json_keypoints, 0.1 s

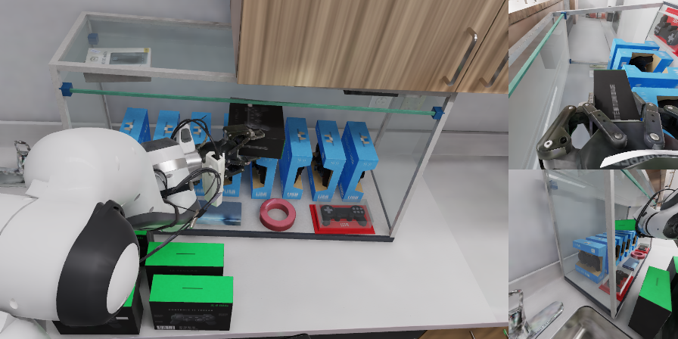R 594 -346 273, 41 -91 -6, -8 3 -100, 60. Camera -122 -204 923, 69 -14 -71, -10 -99 10
{"arm": {"points": [544.9, -237.2, 280.9, 597.2, -347.8, 312.9, 590.6, -345.1, 233.5]}}

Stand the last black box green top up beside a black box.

{"arm": {"points": [536.1, -238.5, 290.3, 587.1, -348.6, 300.5, 582.7, -347.0, 260.6]}}
